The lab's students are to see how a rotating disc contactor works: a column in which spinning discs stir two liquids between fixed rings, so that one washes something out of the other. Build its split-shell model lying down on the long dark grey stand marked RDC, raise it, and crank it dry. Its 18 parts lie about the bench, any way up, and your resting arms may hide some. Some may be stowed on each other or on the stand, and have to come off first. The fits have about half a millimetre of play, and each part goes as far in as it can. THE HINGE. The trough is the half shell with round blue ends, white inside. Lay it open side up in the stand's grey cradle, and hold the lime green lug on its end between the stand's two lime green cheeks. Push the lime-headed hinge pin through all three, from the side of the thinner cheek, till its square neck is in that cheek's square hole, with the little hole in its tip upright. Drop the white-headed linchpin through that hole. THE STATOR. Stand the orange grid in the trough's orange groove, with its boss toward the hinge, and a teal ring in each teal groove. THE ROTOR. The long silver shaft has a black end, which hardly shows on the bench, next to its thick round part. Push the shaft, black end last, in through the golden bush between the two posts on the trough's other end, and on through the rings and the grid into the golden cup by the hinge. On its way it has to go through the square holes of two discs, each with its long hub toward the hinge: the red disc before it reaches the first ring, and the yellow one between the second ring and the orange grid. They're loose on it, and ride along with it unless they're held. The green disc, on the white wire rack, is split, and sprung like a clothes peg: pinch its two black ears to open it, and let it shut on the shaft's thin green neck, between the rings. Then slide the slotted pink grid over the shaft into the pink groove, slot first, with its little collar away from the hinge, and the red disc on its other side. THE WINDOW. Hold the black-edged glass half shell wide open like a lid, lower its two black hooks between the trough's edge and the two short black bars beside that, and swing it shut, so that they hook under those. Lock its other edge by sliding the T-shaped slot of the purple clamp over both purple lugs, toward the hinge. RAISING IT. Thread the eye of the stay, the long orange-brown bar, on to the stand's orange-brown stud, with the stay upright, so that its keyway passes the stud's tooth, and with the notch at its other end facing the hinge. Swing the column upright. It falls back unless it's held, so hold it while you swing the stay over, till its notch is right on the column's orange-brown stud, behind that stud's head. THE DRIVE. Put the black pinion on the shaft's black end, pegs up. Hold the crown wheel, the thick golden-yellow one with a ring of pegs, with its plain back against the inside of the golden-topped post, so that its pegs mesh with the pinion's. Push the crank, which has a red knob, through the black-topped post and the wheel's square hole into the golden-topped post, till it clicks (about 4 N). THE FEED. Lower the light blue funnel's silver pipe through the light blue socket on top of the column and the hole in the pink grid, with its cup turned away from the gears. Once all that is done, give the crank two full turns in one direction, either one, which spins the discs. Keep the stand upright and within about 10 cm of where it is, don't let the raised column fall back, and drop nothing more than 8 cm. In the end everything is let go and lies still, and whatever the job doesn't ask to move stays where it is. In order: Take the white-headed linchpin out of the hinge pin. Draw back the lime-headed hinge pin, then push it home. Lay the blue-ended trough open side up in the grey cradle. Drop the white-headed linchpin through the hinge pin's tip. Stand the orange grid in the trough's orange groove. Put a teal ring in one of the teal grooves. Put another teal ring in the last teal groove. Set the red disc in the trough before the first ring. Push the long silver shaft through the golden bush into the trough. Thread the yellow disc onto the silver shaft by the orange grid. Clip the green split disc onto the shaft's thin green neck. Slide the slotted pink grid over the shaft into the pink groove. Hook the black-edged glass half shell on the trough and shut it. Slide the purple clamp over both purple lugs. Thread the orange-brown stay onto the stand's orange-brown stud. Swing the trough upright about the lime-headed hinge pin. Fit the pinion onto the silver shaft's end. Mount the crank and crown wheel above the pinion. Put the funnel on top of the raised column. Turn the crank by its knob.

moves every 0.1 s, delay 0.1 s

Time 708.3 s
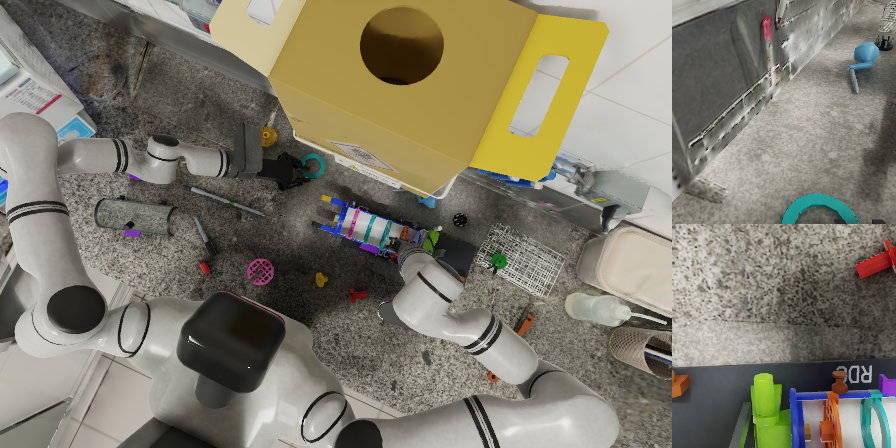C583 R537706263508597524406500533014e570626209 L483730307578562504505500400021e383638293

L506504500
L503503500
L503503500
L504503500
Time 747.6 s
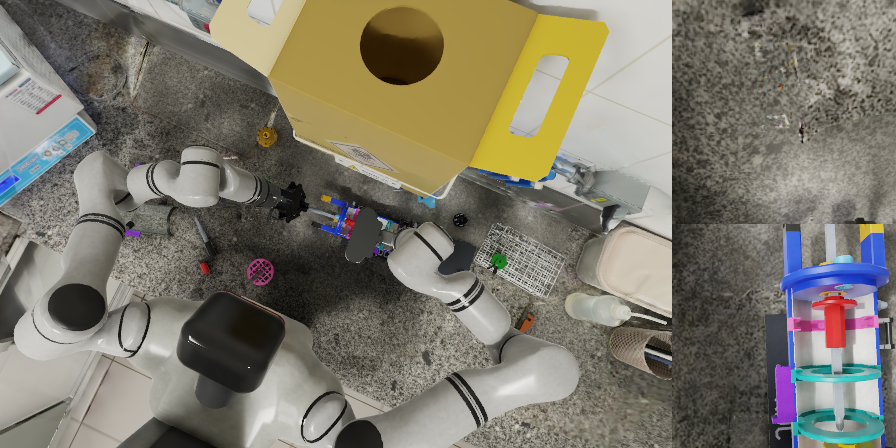C583 R534717267504599513533487594014e566638218 L482721285540592499533487594006e401668287

R499505500
R500505500
R500505500
R500506500
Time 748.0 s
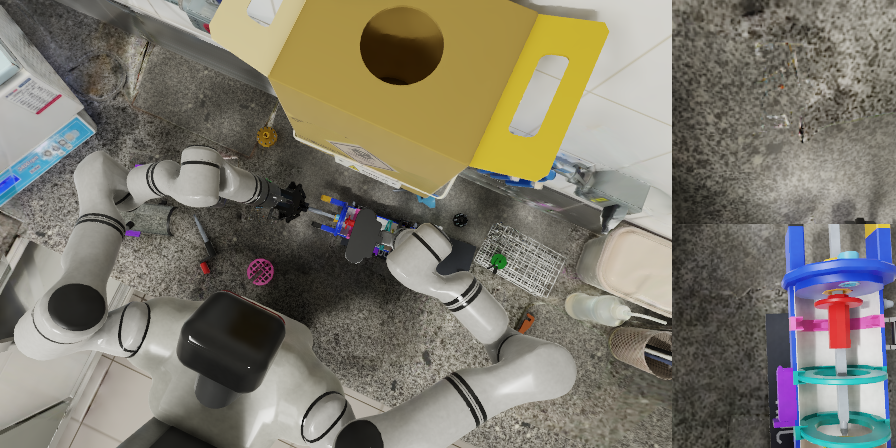C583 R534720267504599513533487594014e566639218 L482721285540592499533487594006e401668287

R500505500
R500502500
hold
hold
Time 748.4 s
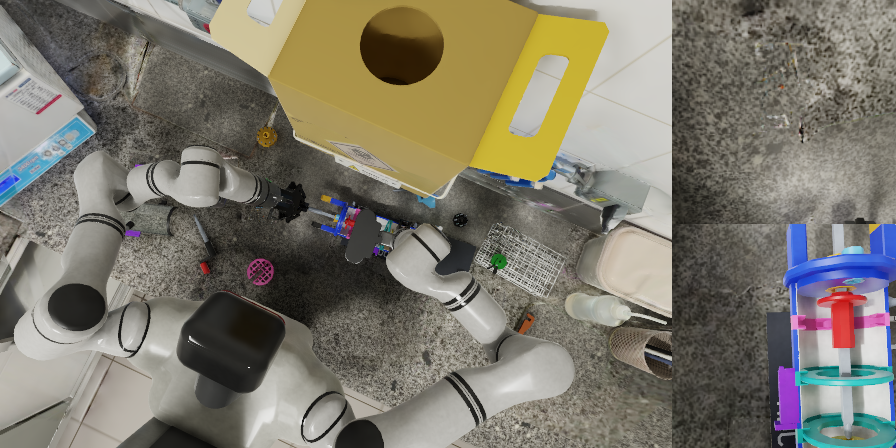C583 R534721267504599513533487594014e566640218 L482721285540592499533487594006e402668287

hold
L502500500
L503500499
L504500498
L505500498500500501494
L506500498
L507500498
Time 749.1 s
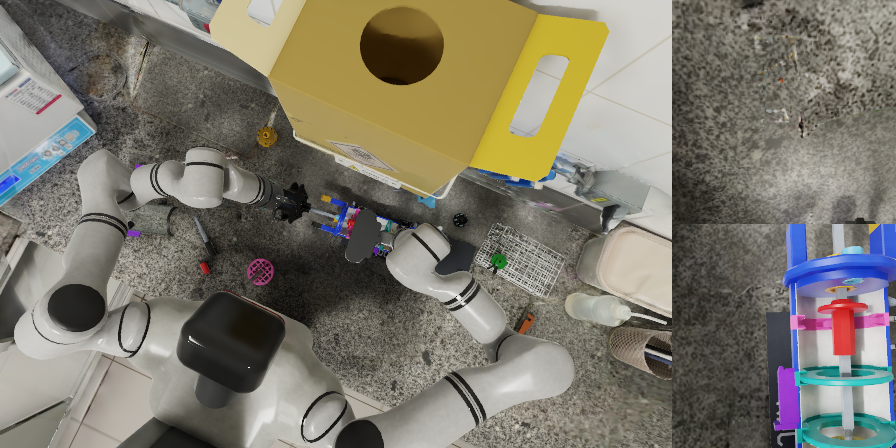C583 R534721267504599513533487594014e566640218 L483721285539592499533487594006e403668287

L507500497
L507500497e509506496
L507500497e510507496
L507500497
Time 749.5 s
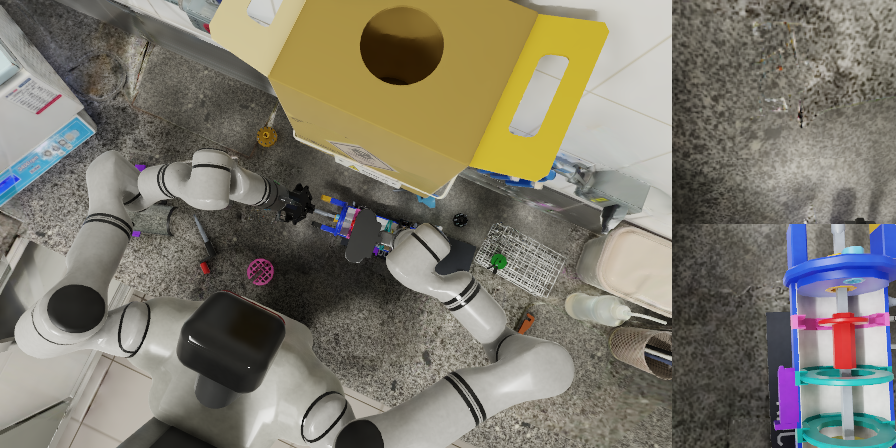C583 R534721267504599513533487594014e566640218 L485721284539592499533487594006e406669287

L505500498
L505500498
L505500498
L505499498
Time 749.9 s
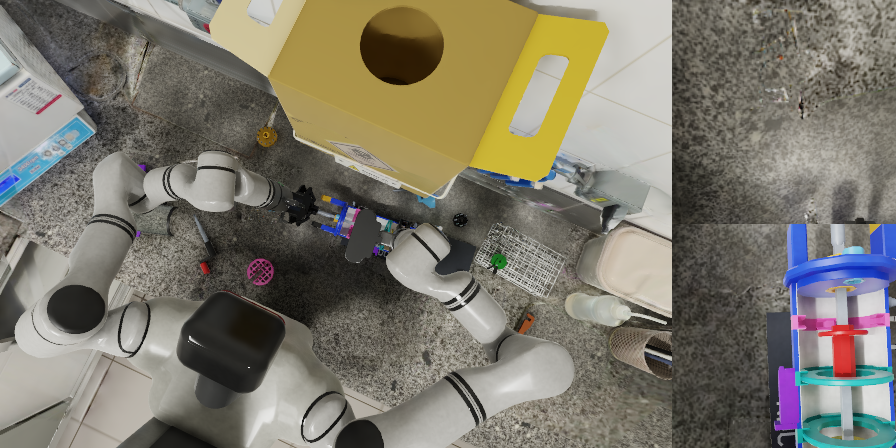C583 R534721267504599513533487594014e566640218 L487721283539592499533487594006e409670286

L503499499
Le503504497
Le503504497
hold
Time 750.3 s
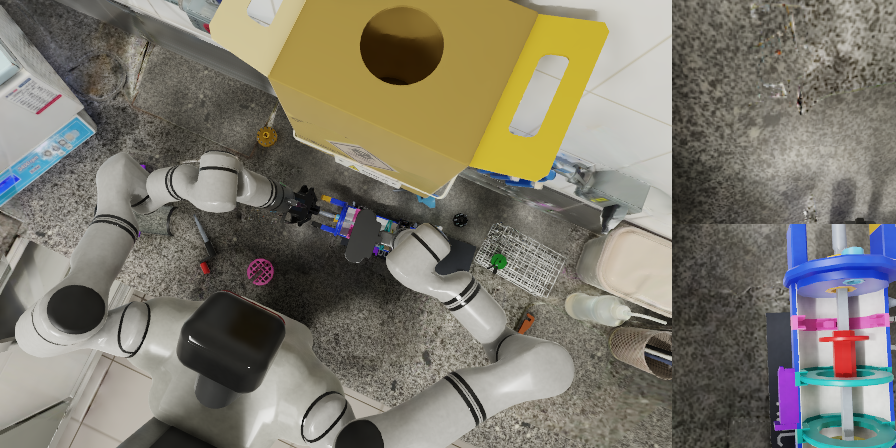C583 R534721267504599513533487594014e566640218 L488720283539592499533487593006e410670286

hold
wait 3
R500500500500500500514
R500500500500500500508
R500500500500500500506
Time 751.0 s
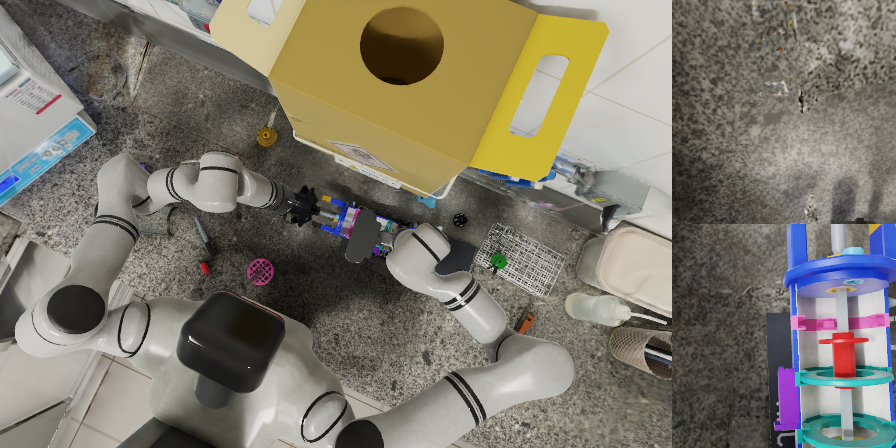C583 R534721267504599513533487594019e566640218 L488720283539592499533487594006e410670285

hold
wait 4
R500492500
R500485500
R502473500
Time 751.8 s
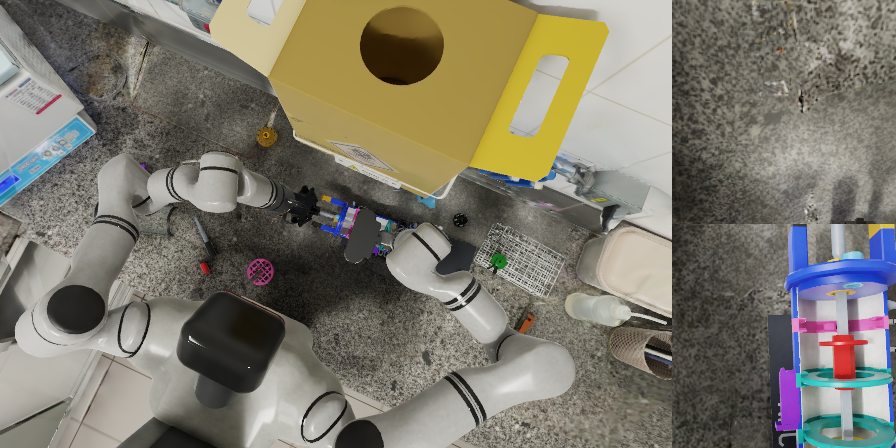C583 R534719267504599512533487594023e566639218 L488720283539592499533487594006e410670285

R502466499
R502477501
R502493500
R502500499
